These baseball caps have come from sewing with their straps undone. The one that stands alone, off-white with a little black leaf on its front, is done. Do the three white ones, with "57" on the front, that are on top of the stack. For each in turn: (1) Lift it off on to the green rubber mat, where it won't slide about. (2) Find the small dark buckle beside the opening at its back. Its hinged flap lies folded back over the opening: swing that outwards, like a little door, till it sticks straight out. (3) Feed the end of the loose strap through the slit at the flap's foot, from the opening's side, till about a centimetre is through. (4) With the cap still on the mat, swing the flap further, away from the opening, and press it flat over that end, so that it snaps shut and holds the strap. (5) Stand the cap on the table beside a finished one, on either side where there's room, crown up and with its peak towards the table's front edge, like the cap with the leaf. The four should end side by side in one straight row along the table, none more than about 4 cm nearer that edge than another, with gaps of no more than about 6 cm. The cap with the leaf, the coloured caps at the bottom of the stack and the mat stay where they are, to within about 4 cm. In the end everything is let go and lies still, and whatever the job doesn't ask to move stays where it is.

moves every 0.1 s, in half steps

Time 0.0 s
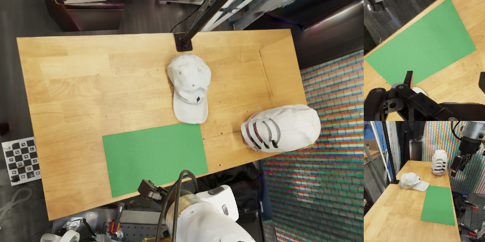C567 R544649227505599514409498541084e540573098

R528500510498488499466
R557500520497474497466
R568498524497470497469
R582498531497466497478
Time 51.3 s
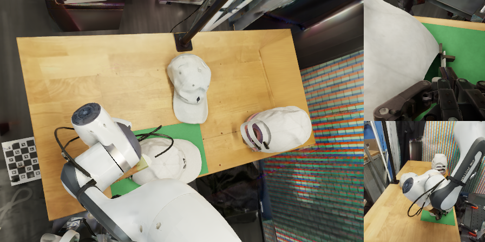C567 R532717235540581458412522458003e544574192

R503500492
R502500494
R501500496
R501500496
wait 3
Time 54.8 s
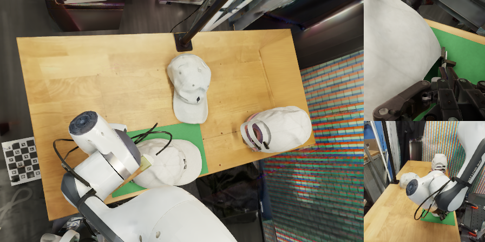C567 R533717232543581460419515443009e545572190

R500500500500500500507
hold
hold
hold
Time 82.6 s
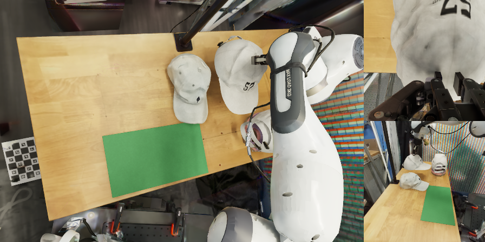C567 R629665330496596529402502479017e572591206

R546596537502498507490
R541592533502498505490
R534596529502500505490
R527598526504500506490
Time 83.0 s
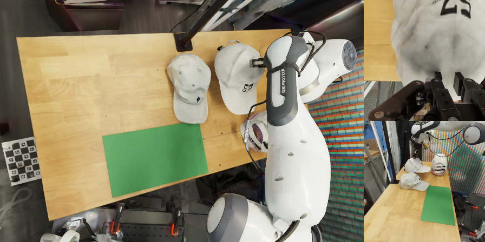C567 R635676331495596528402502478017e576599210

R516600527504500506490
R510602525505500504490
R507594522505500504490
R505586521507500505490
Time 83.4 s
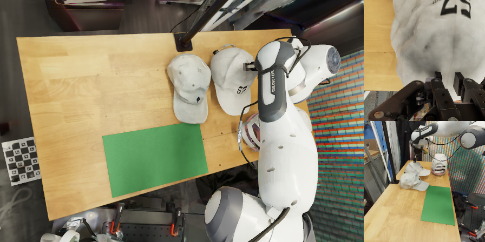C567 R636686332495596527402501478017e578604212

R504570518507502505490
R505558517507502505490
R506544515505502504490
R504534512505502504490
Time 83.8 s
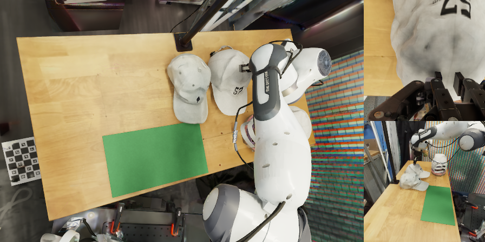C567 R636692333495596528402501478017e578606214

R504528512505502504533
R504526514507502505533
R504526512505502504532
R502528511504502506524
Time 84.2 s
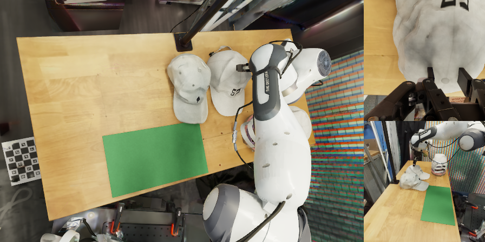C567 R636692333495596529402501478038e579607214

R503528510504500506516
R504522508503500503507
R504512506
R501502504
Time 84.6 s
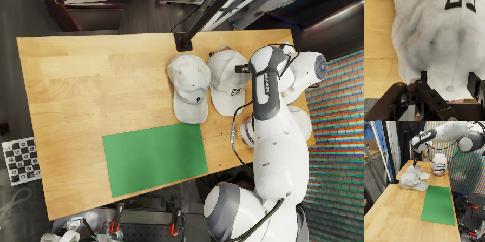C567 R637696334493595530402500479050e580609214

R497496503
R496494501
R496496499
R498500495
